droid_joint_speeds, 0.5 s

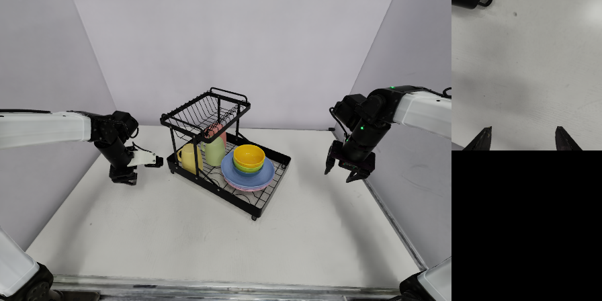R joints 15 92 82 -74 1 43, 299 -321 171, 10 0 -99, 45 89 4, 58. L joints -16 98 69 -47 -4 62, 349 316 92, 25 1 -97, -95 -22 -24, 59. Camera -90 4 591, 76 0 -66, 2 -100 1

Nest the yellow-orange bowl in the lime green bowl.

done
